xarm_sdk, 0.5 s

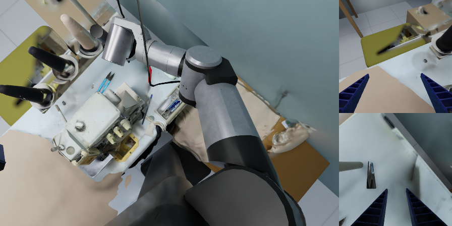R 500 -267 24, 30 -16 -94, -47 -88 0, 39. L 437 331 230, 78 -19 -60, -26 -97 -3, 103. Camera 169 -201 727, 2 -4 -100, -60 -80 2
right.set_servo_cartesian([499.5, -266.6, 23.7, 179.8, -19.7, -27.7])
right.set_gripper_position(318)
left.set_servo_cartesian([437.1, 330.6, 230.2, -176.9, -53.2, -17.4])
left.set_gripper_position(850)

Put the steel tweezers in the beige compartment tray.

right.set_servo_cartesian([507.7, -256.5, 23.6, 180.0, -22.9, -27.5])
right.set_gripper_position(321)
